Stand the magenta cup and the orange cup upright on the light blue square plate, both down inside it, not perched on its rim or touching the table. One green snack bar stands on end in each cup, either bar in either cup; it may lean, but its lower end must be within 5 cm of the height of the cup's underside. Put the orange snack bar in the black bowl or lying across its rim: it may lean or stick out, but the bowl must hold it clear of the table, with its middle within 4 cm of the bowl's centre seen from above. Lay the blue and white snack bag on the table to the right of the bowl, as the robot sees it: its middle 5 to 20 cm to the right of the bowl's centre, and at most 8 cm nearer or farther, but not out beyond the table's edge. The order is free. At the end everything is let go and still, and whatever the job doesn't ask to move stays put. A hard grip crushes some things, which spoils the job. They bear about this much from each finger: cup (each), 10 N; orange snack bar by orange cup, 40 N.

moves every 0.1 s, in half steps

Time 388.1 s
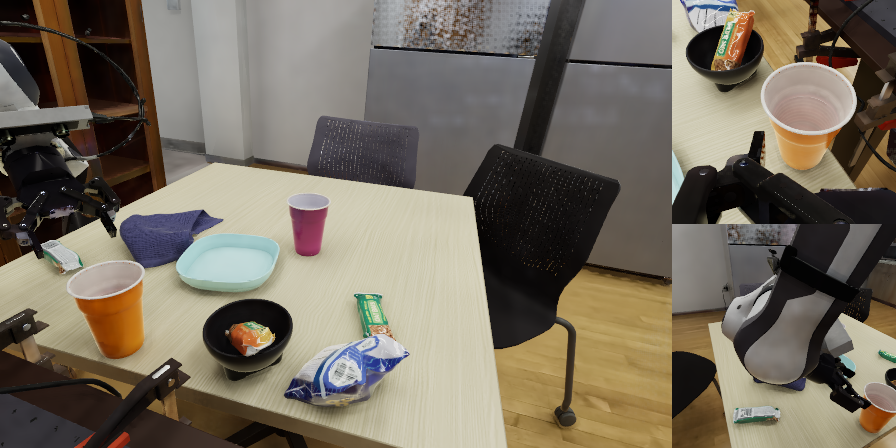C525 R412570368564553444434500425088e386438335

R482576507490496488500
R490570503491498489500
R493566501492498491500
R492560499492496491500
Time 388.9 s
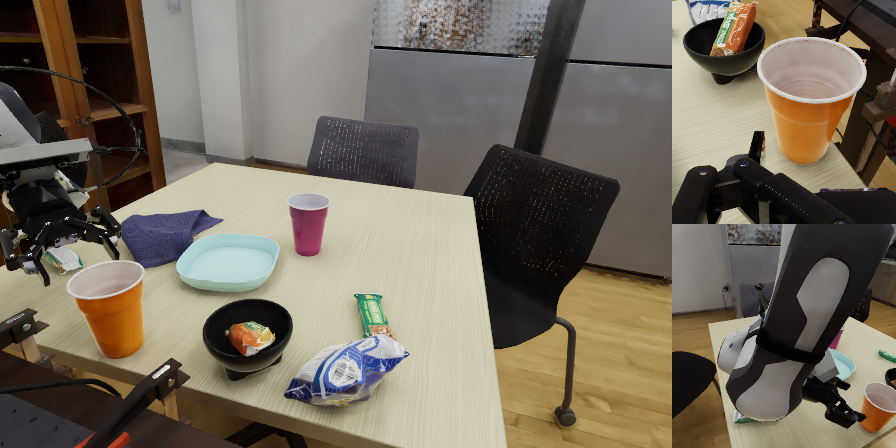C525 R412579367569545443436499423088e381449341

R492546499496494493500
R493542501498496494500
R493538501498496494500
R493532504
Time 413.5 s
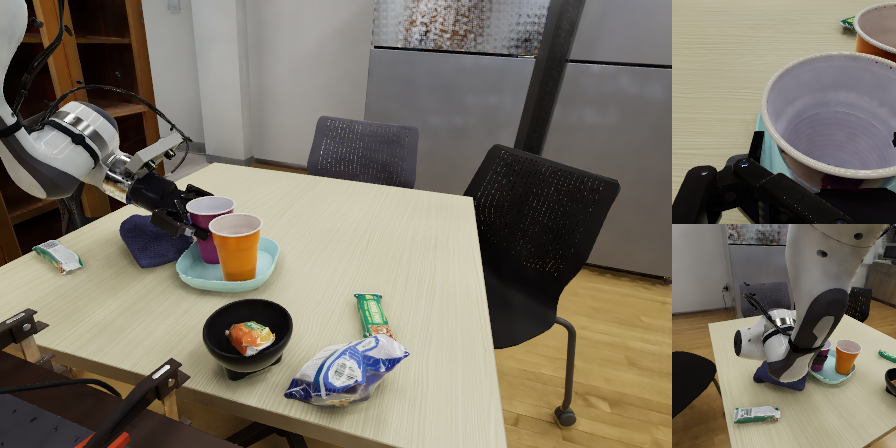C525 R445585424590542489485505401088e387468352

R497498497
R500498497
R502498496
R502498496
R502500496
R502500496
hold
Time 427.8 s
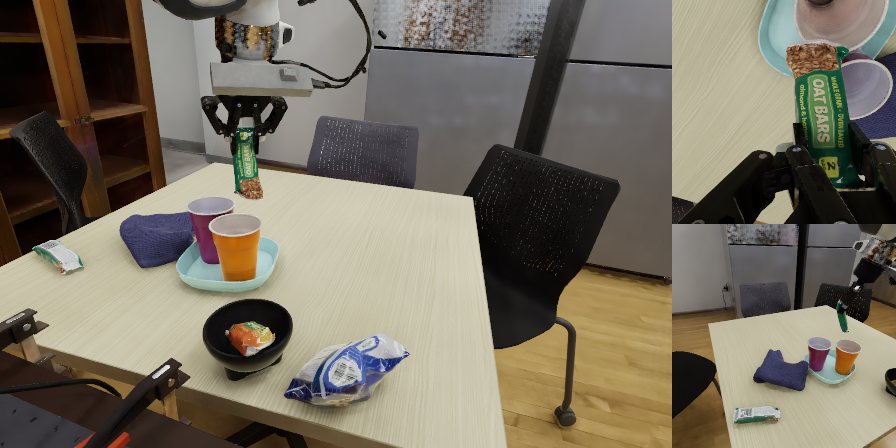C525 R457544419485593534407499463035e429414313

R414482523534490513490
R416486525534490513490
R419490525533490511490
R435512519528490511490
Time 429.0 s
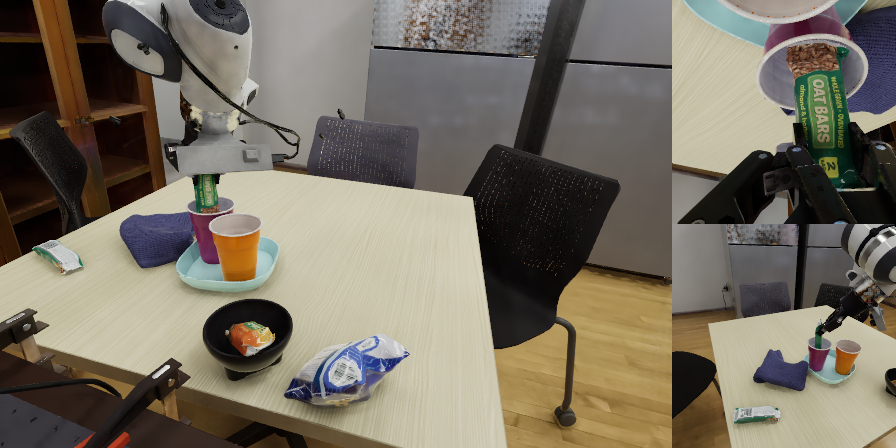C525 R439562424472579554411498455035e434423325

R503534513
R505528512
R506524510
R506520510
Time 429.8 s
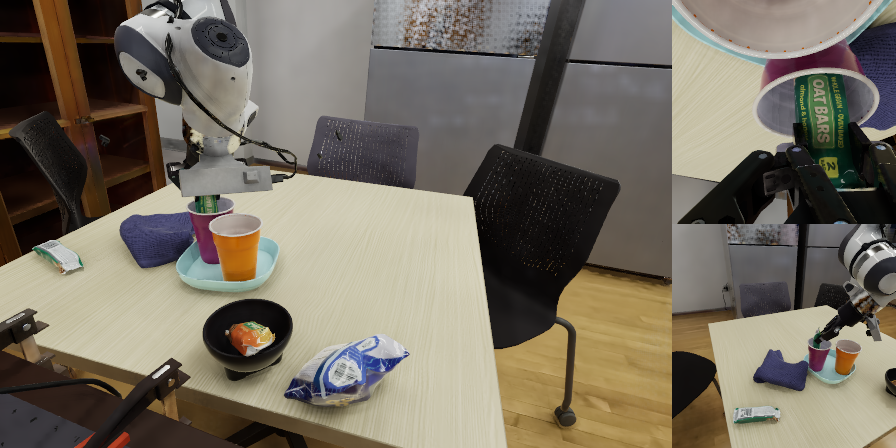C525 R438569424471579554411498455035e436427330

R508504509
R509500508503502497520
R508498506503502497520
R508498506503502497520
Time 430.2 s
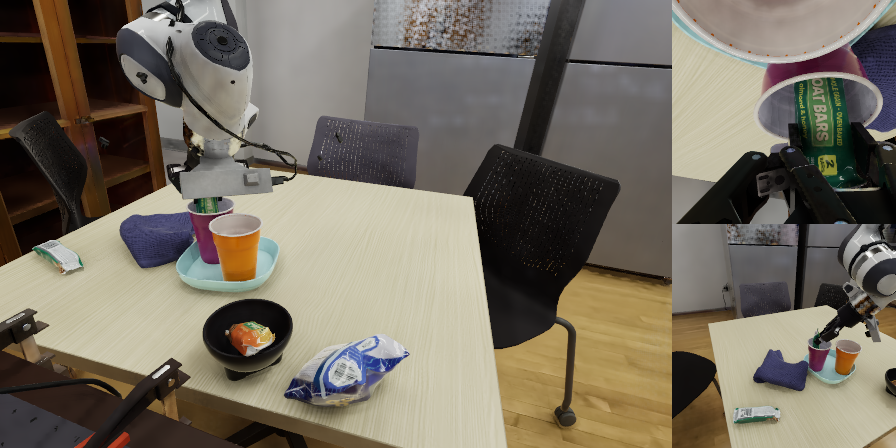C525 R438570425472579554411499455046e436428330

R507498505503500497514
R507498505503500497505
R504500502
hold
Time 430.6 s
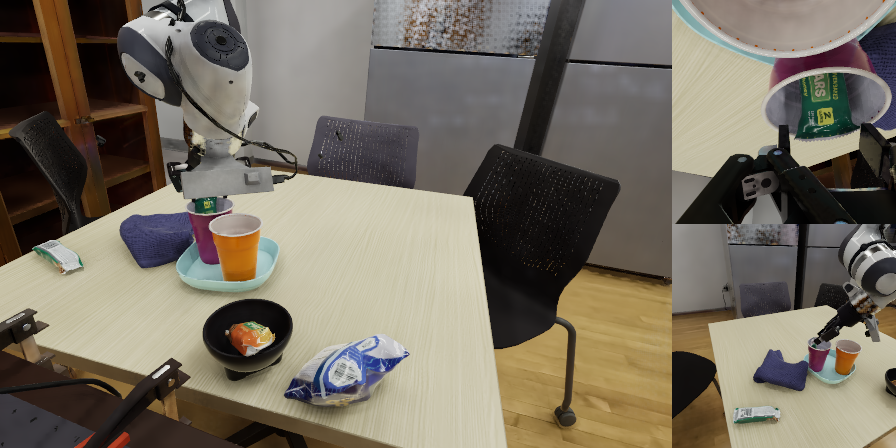C525 R439569425472579555410500455055e436428330

hold
hold
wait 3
R500476494
R505454488
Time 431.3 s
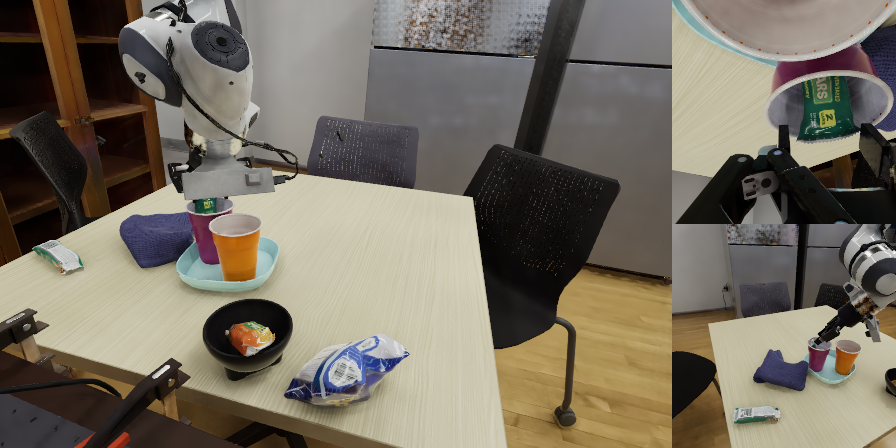C525 R440569425473579556410500456055e436427330

R487434482493498498500
R469418476489494496500
R434432472481492493500
R405450468474488488500
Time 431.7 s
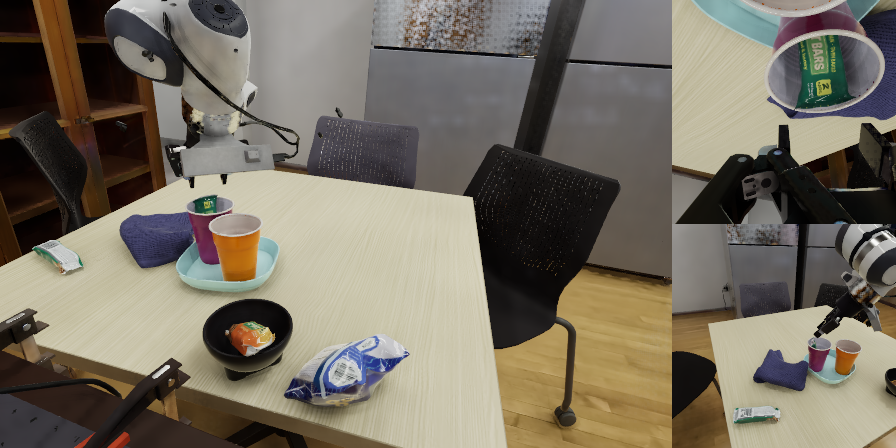C525 R437562426473581552412501453055e433424327

R388472467470486486500
R413484469477490488500
R422496470477492488513
R429504469476492487513
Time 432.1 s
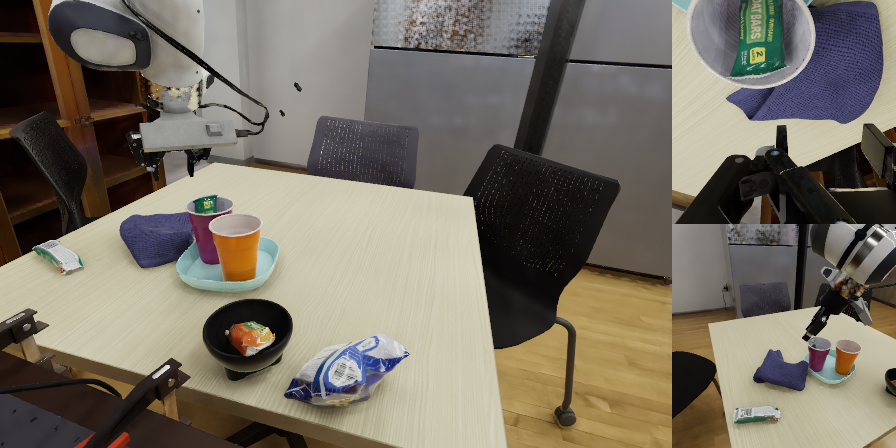C525 R423560426475587541415501447058e425422326

R423508471473490484510
R435504474478494487500
R427510473477492488500
R426516471474492485500
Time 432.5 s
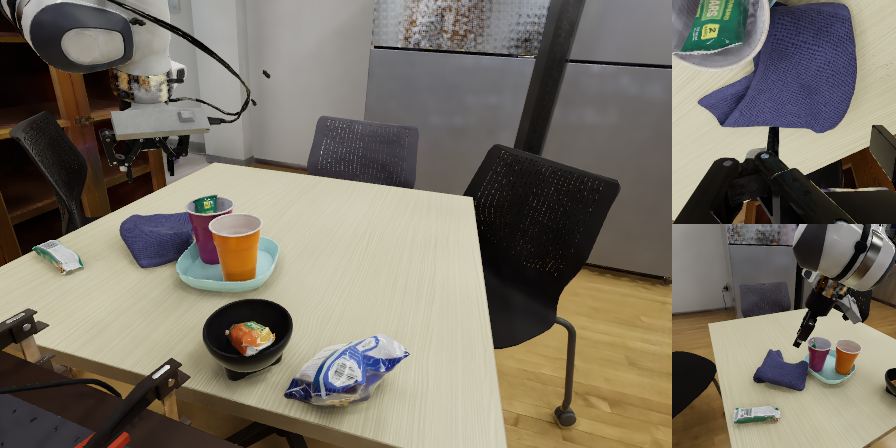C525 R411562425480593530419502442069e416422327

R420522474470490483500
R436520478476494487500
R432524485477494485500
R433530489474492482500
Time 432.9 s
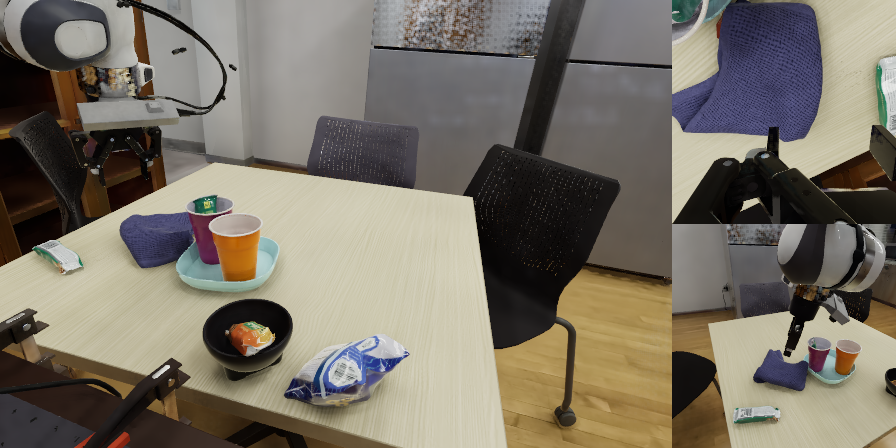C525 R401563423485597521422501438069e409422327

R426534490472490479500
R442528494477492483500
R441532495477492483500
R442536494475492480500
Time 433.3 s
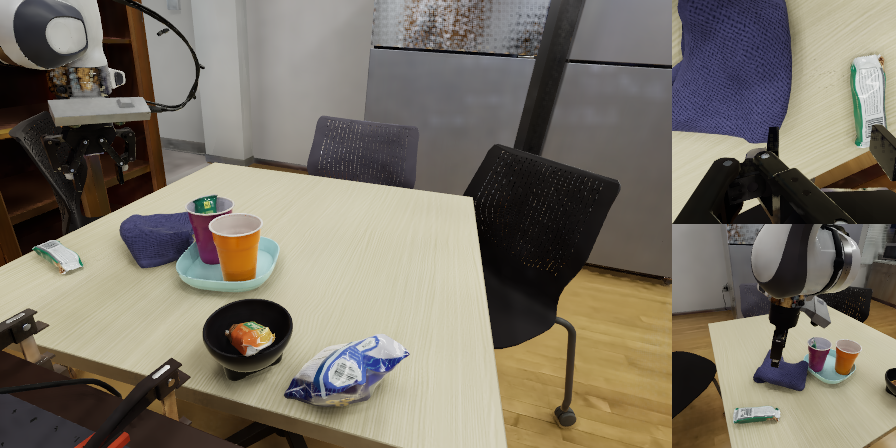C525 R389567423491599510426500433069e401426329

R435540495474492475500
R451532498479494478500
R446536499481494477500
R446540496478492474500
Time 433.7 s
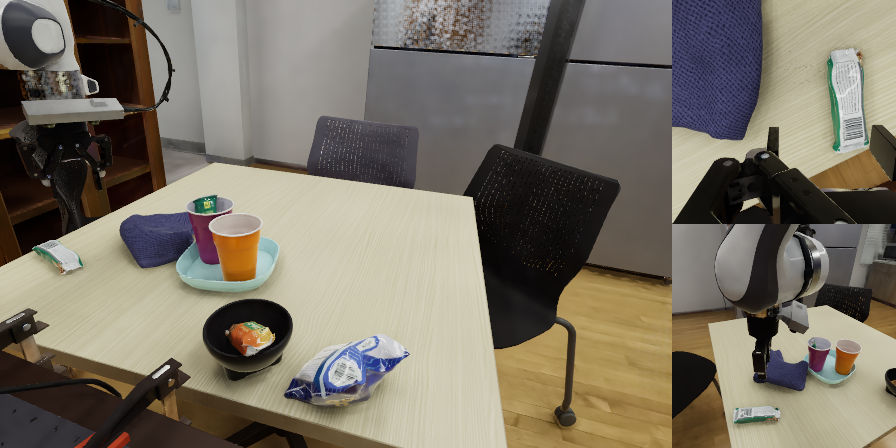C525 R377571422499600499431499428069e392432333

R439544497475492471500
R455536499481494474500
R454540502482494473500
R459544501481492472500
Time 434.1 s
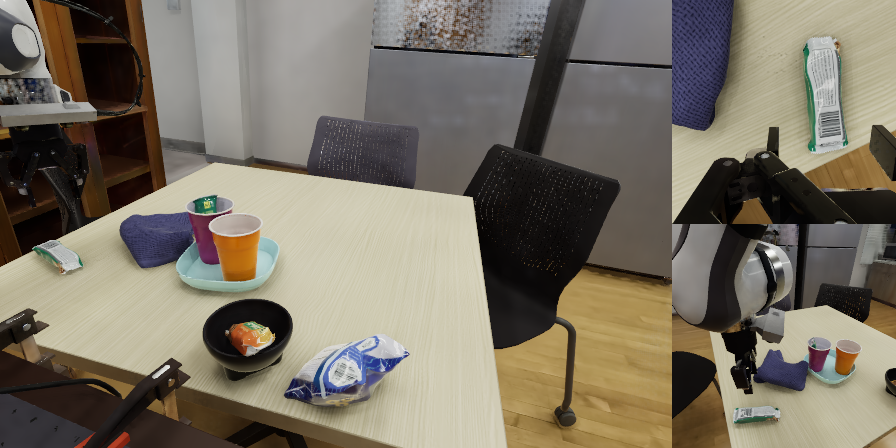C525 R366576421509599490435498424069e385440336

R460542500481492472500
R463540503484494472500
R480530504489498478500
R493530504490498479500
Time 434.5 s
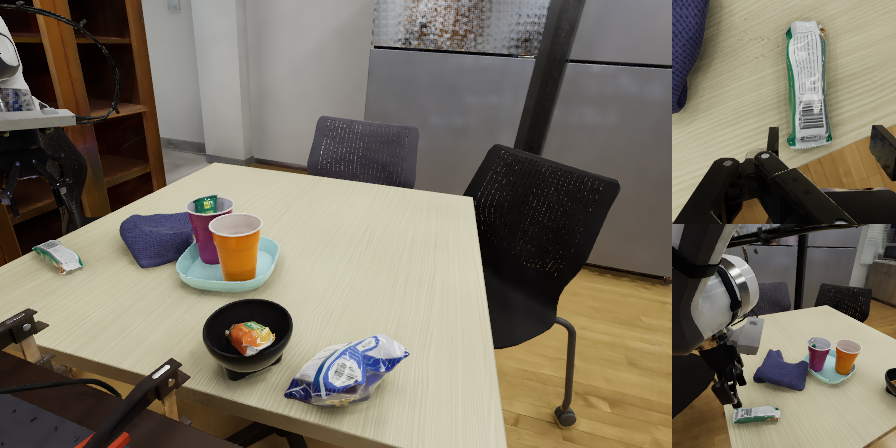C525 R358581421517597484439497421069e379448339

R503530500492500481500
R509528498492500481500
R507526496493500480500
R506522495494500481500
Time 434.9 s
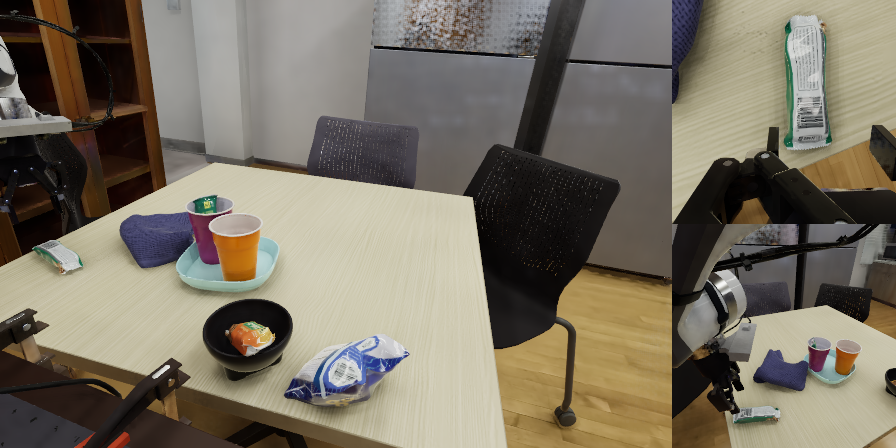C525 R356585421522596481441497419069e376454341

R506520495494500481500
R506518495494500484500
R509516495494502484500
R512514495495502485500
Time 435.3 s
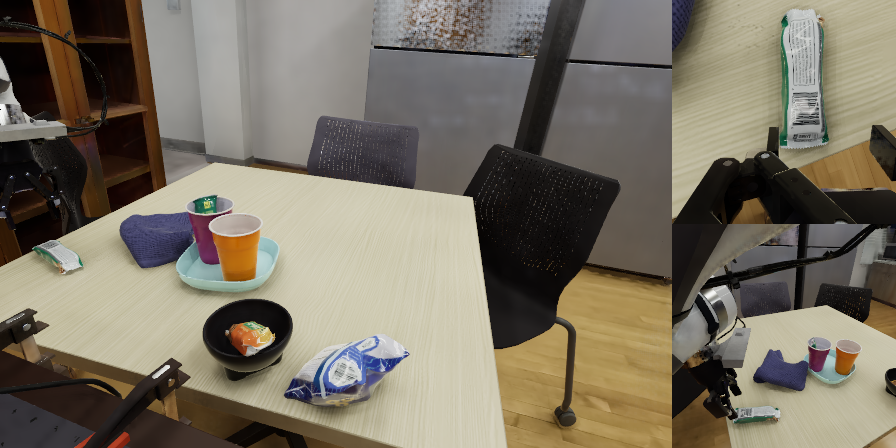C525 R354588421524595479442497418069e374458342

R515510495497504484500
R516504497498504486500
R517500496498504488500
R519498494498504488500
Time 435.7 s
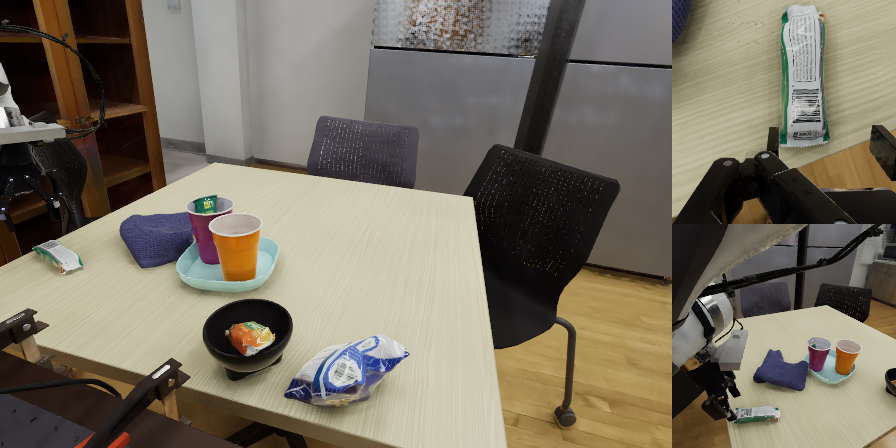C525 R354589421526594479443497418069e374460342

R520498493498504488500
R520498493498504488500
R516500494501504492500
R509502495
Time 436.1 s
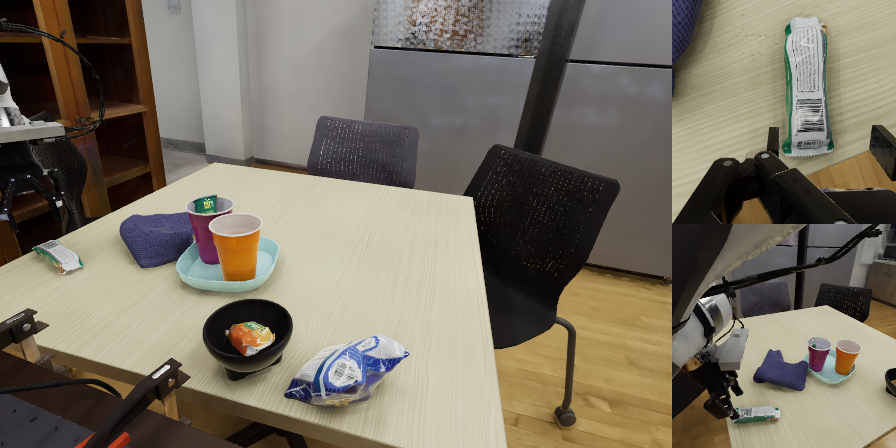C525 R356589421530593478442500419069e374461342

R505502496
hold
hold
hold
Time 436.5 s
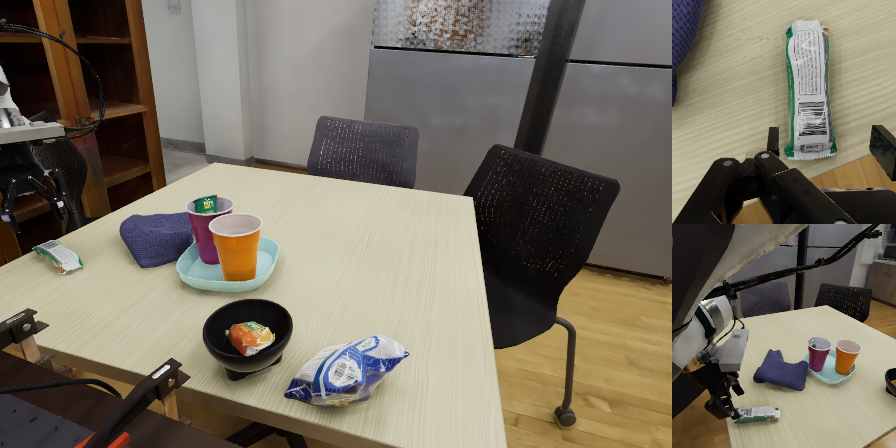C525 R356589420531593478441500419069e374461342

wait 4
R507518499498498501500
R513536497
R517548499
R516552500
R511548504
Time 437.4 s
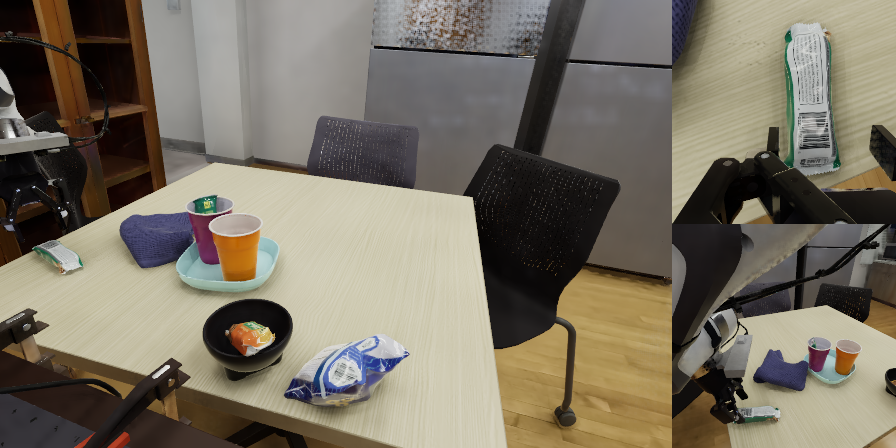C525 R358594419531592477441499419069e374463343

R505540506
R502532509503494503500
R501528510503494503500
R501526510503496503500
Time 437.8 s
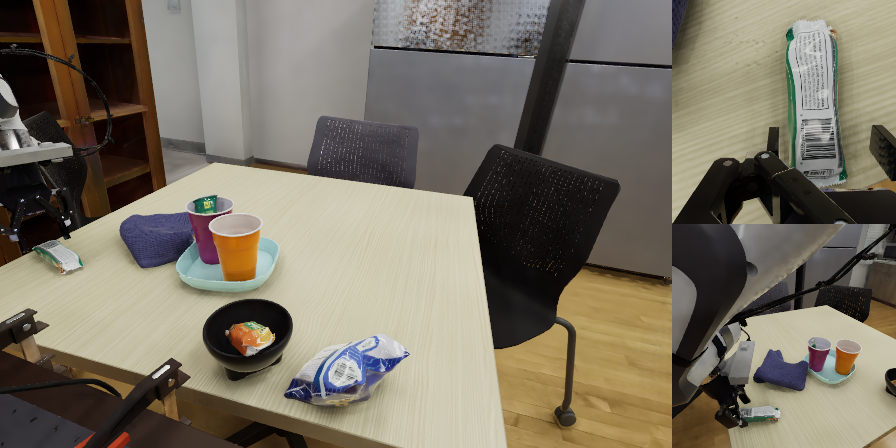C525 R359598418531592477441500419069e374465344

R502526512
R500522513
R499518514
R498514513
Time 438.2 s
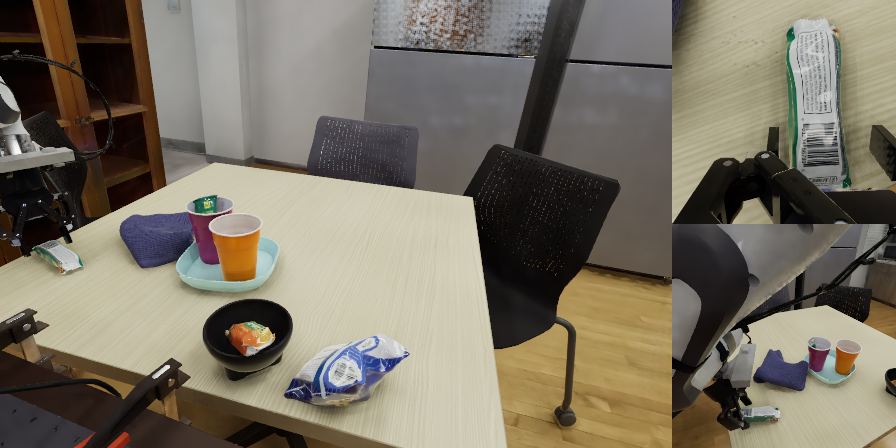C525 R360600418532592477441500419069e374466344

R496512514
R496510514
R496510514
R497510515
R498510513501496504460
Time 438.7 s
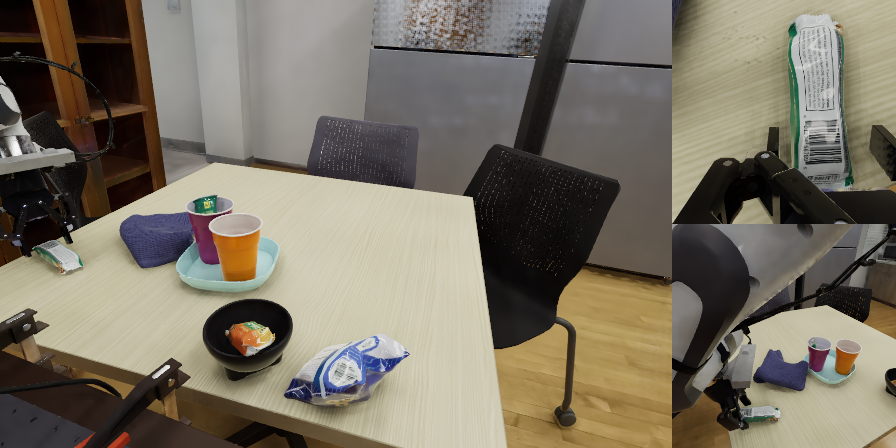C525 R360601419531592478442500419067e374467345

R498508510500496503460
R498506507500498503460
R498502504500498500460
R498500501500500500460
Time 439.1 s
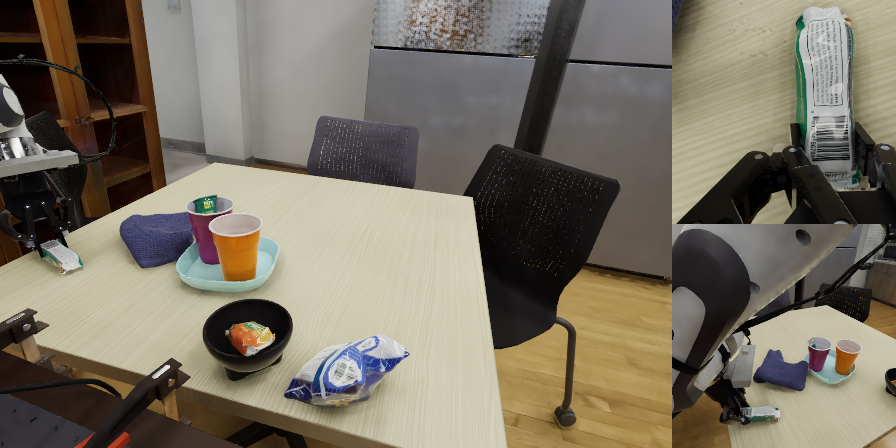C525 R360602420530593478442500418039e374468345

R499500498500500500461
R500500497500500500462
R500500497500500500462
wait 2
R500478497
R500456497
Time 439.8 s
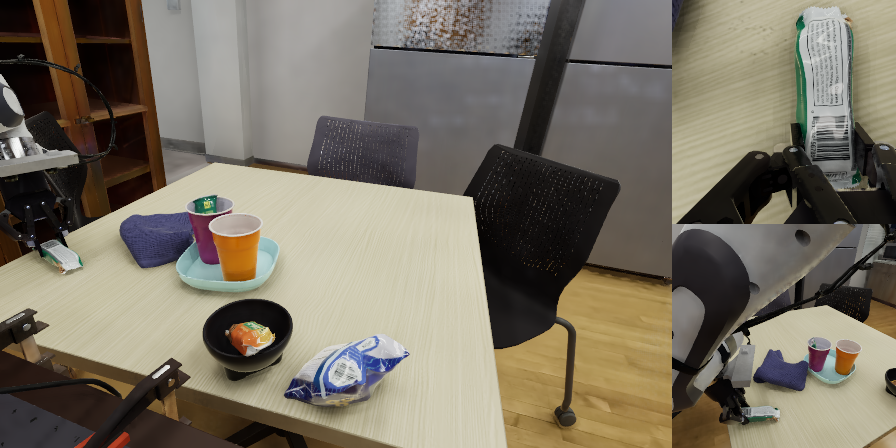C525 R359602420530593478443500418038e375467345

R519416494508494512490
R536376490514490522490
R570350477519486531490
R569372464514490525490
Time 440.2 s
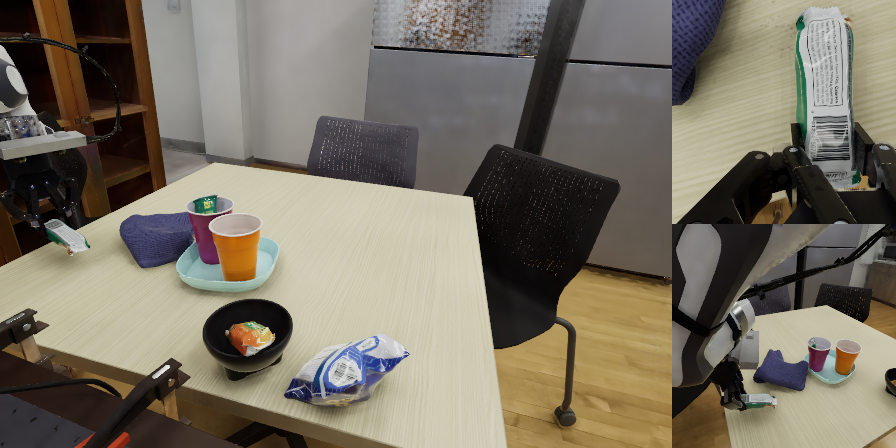C525 R361593424524596487447501415038e377458343

R584370447513490531490
R589376437516486537490
R599374434519484544490
R577400437513490534490
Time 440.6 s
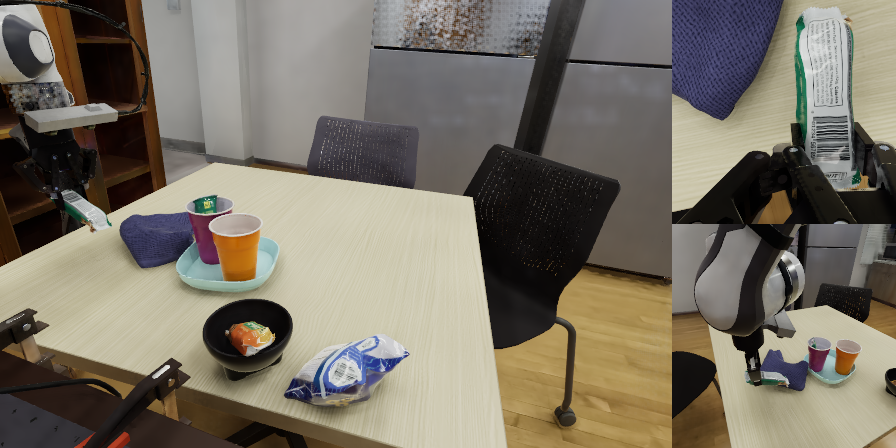C525 R375575423507600498454501411038e392436336

R584394436513488536490
R586392437515486540490
R598386442519484547490
R619378443520484548490
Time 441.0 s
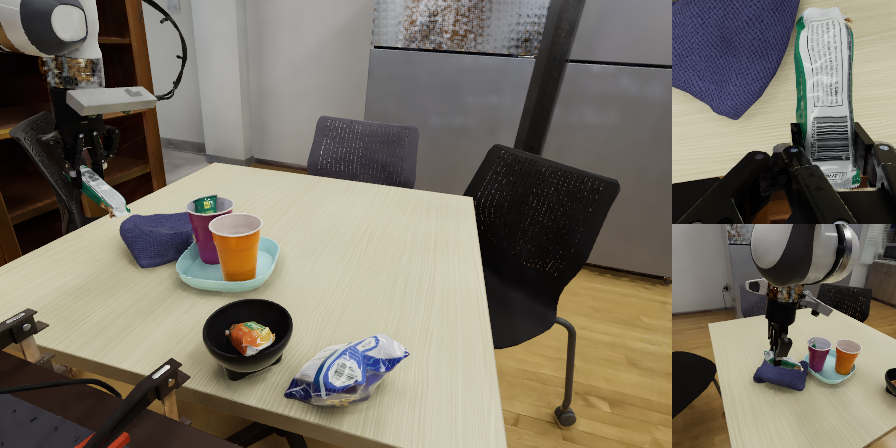C525 R388562420486599504461498408038e407423328

R592406450516488534490
R592408450516488534490
R585410448514484538490
R581416450514484541490
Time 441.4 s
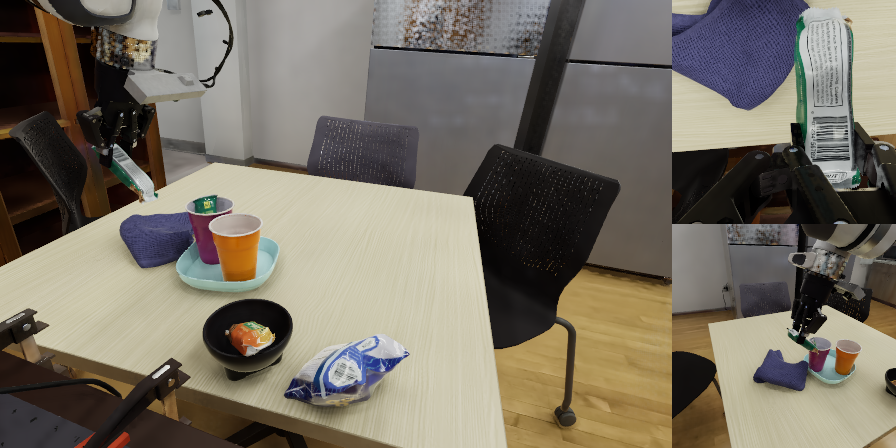C525 R402551417470595510466500406038e418416319

R586418456513486539490
R578424459510486536490
R551440467508490528490
R548444473508490528490
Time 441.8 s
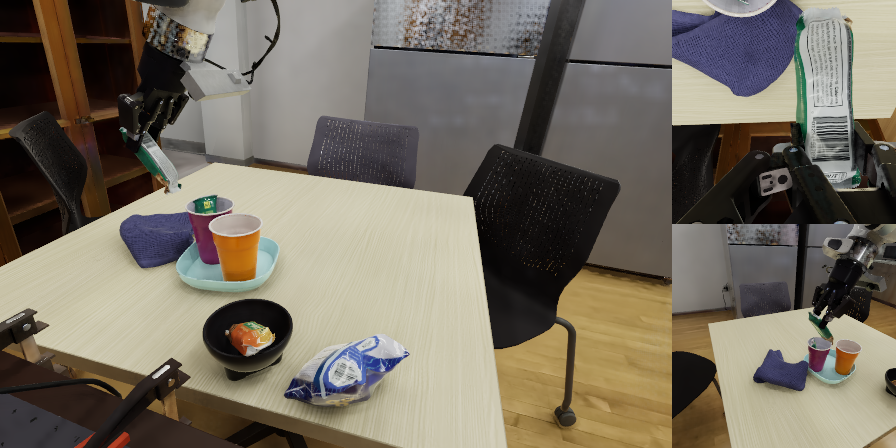C525 R417542411452587512474499403038e425413312

R551446480508490530490
R564442482509490535490
R558448487509494529490
R566456491508494530490
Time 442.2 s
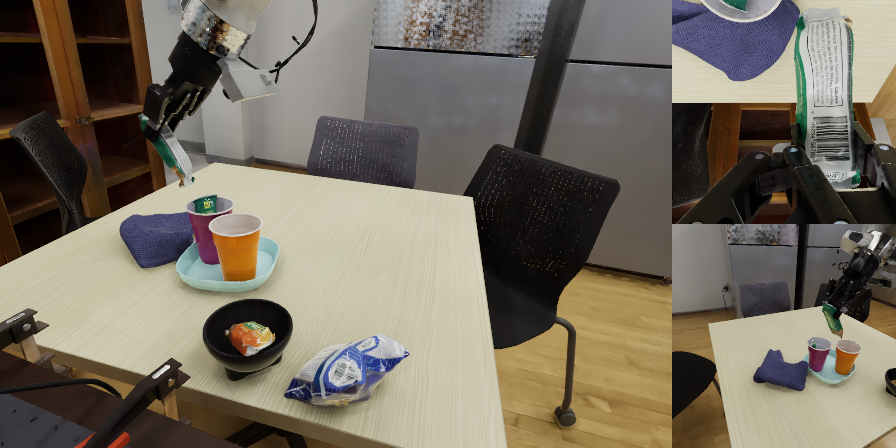C525 R426537408442581512479499402038e429413310

R569464491507492533490
R574468492507490536490
R564476498508492530490
R568492500506492532490
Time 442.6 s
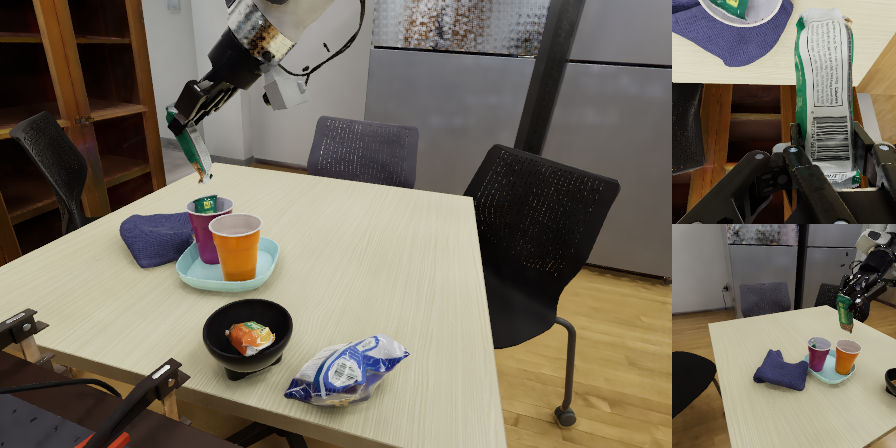C525 R437533405431572511483499401038e435415312

R569504501507490533490
R577514500506488537490
R562514505505492530490
R549536508505492530490
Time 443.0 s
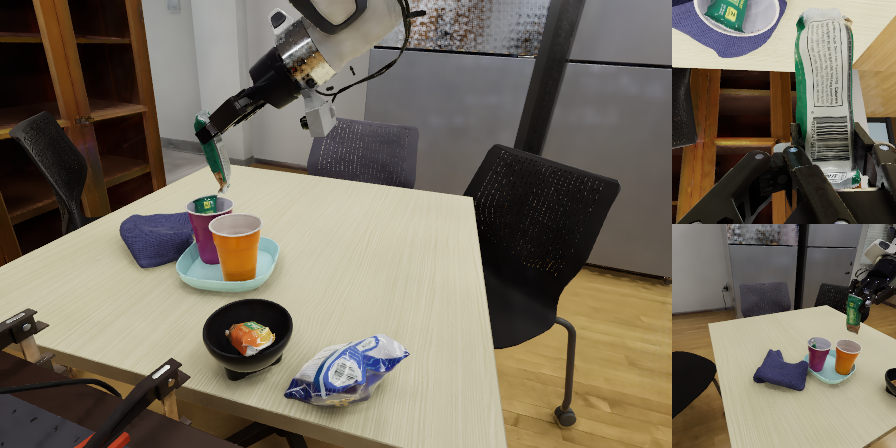C525 R447535403422562508489499401038e444422319

R533554511505492530490
R523570512505490533490
R516556513505494527490
R513562515504496520490
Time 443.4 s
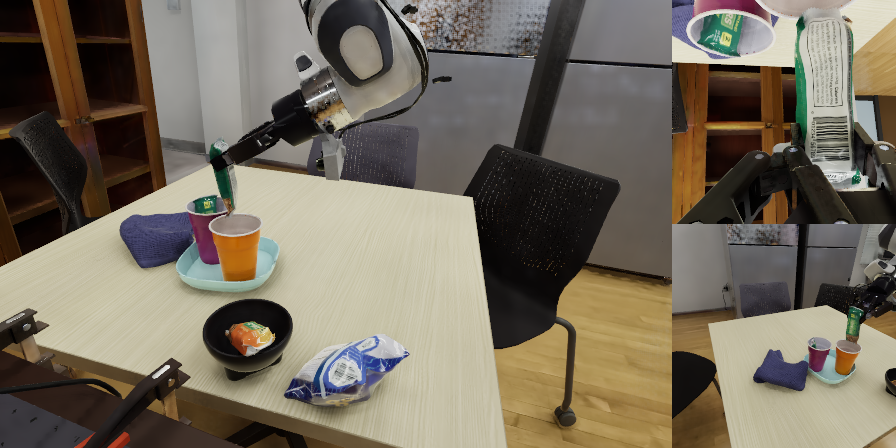C525 R452546402414551505494499400038e453434327

R509566516503498513490
R506566516502500509490
R502552514504500507490e534548515
R505550515502502506490e535542510
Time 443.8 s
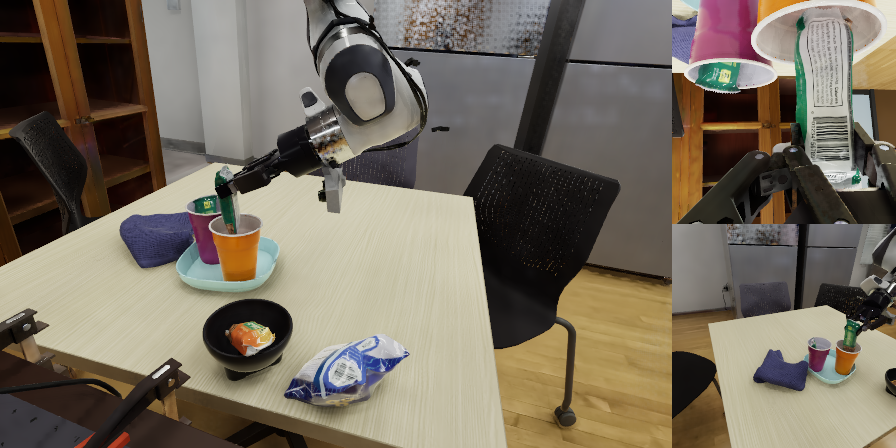C525 R452557402412548504495498400038e458442332

R506544513
R511540507
R510536505
R508530503
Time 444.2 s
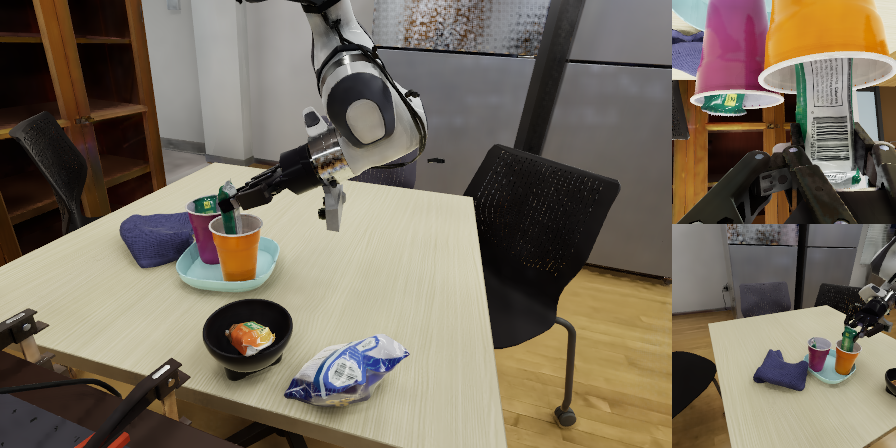C525 R453563403412546505493499400038e461446333

R505524503
R505520503e520516493
R505518503e523514490
R507516502
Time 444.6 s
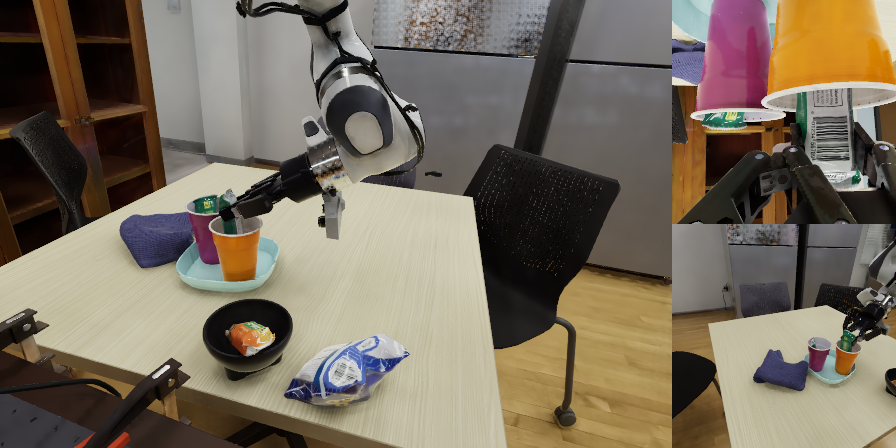C525 R453567404412547505494500400038e463449333

R508514501
R506510500
R503506500
R501502502499500498517
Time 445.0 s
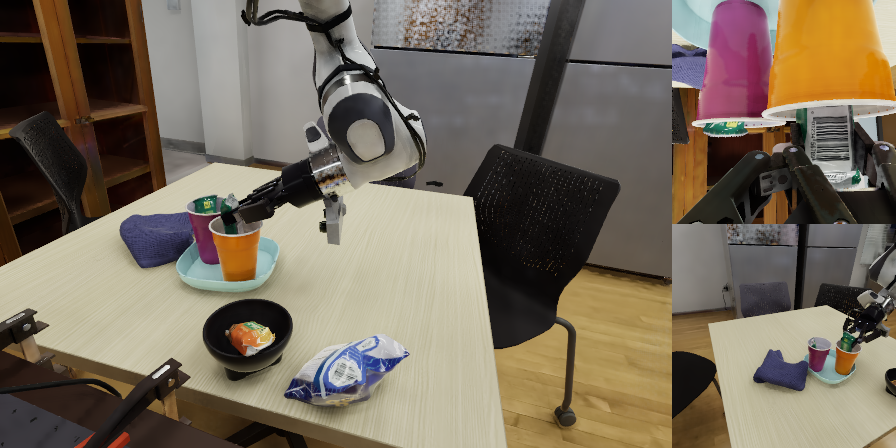C525 R453569404411546506494500400038e465451332

R503500500499500498517e515502487
R503500500499500498517e515502487
R504498499498500501511
R503498497
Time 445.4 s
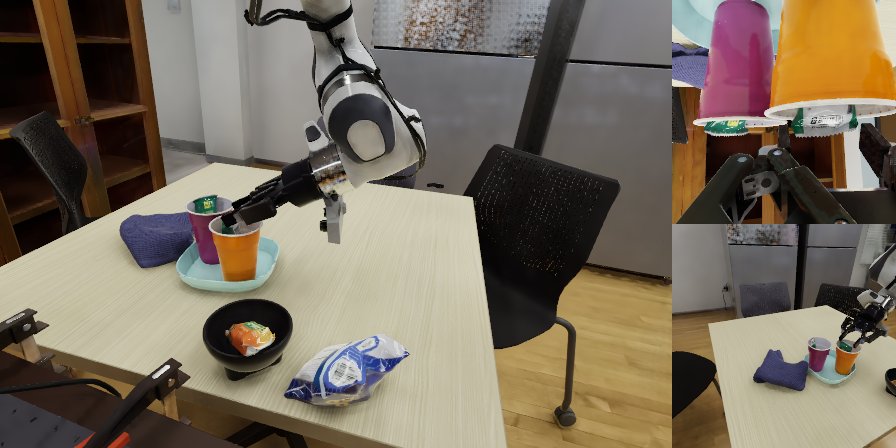C525 R453569404412546506494501400055e466451331

hold
hold
hold
hold
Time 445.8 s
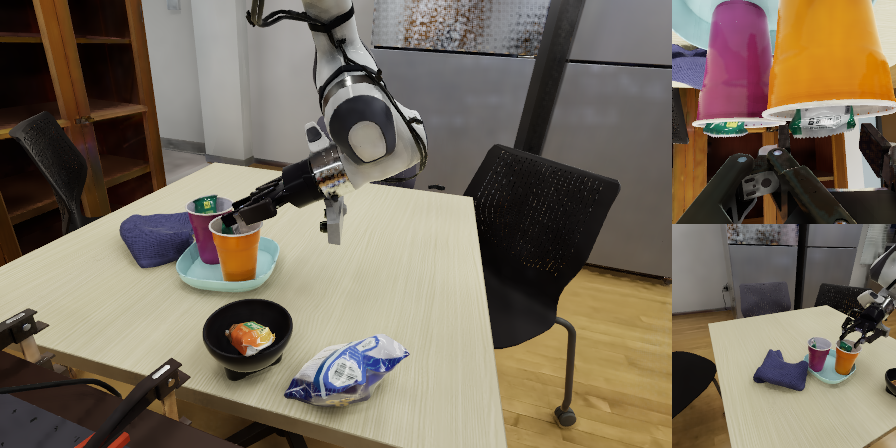C525 R453569403411546505494500400055e467451331

hold
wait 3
R512484498
R520466499
R529438497
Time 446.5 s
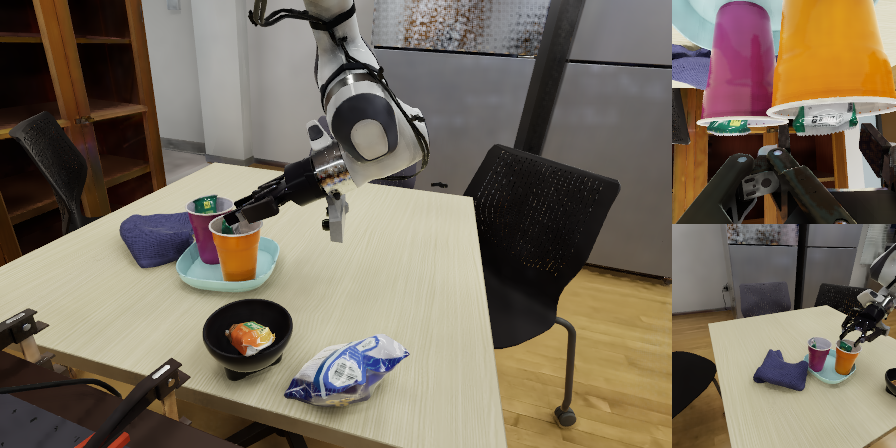C525 R455568404412546506494500400055e467451330

R532412494
R526382491
R518362490
R507364489e477420451
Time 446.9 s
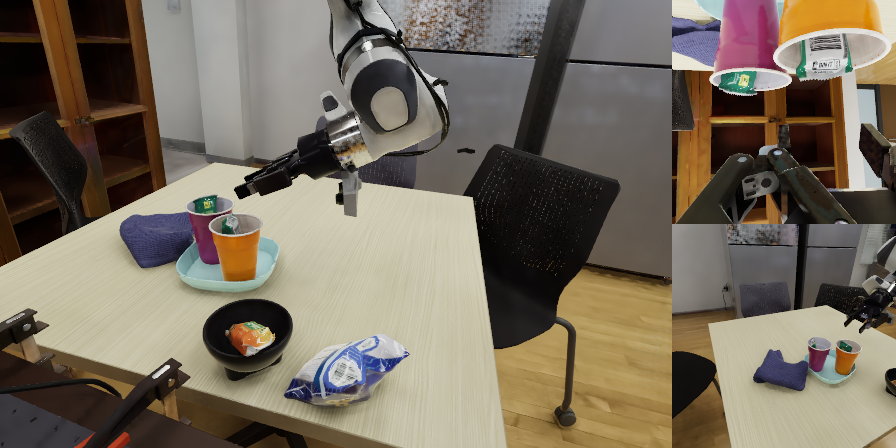C525 R460554405411546506493500400055e467446327

R498376486e475424453
R491414484
R487452479
R483478477
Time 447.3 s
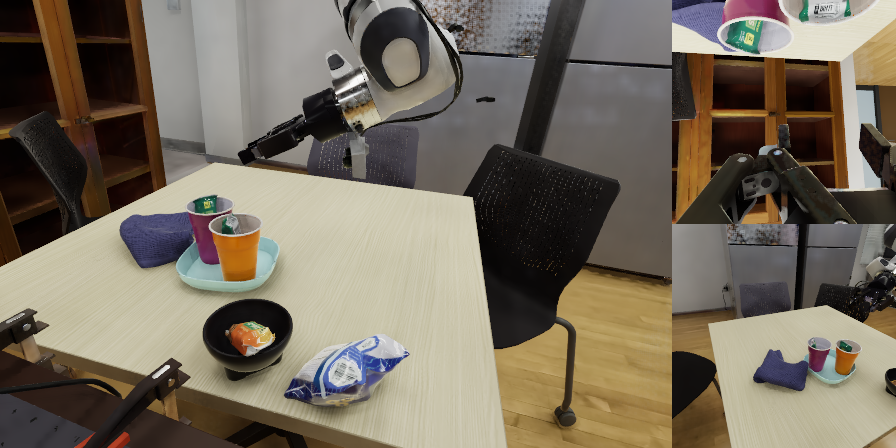C525 R462542406412547506494500400055e465440323

R482490479
R482492482
R486490483
R488488486
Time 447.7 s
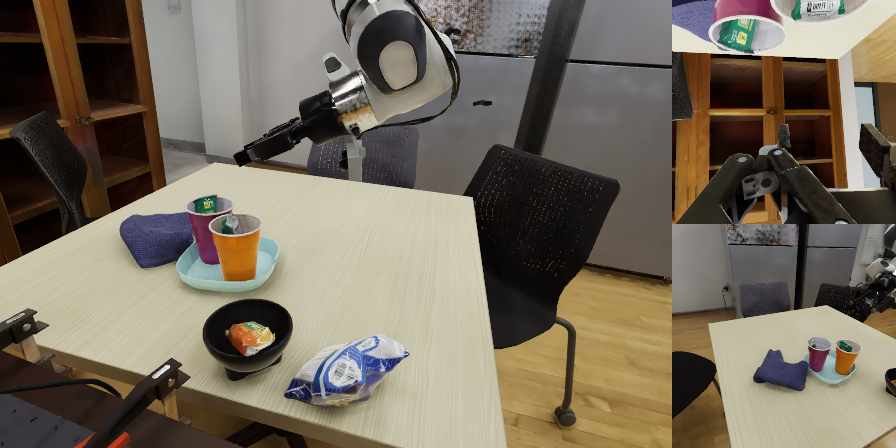C525 R460543404411546505494499400055e465439323

R492486491
R496488495
R499492498
hold
